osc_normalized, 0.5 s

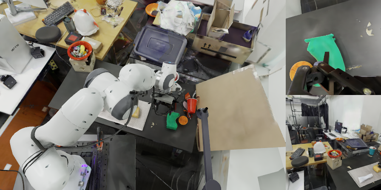R 348 -488 100, -52 5 -85, 46 86 -23, 86. Camera -101 -346 1213, 46 -1 -89, -2 -100 0

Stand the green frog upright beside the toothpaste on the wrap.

[0.055, -0.096, -0.001, -0.075, 0.005, 0.204, -0.99]
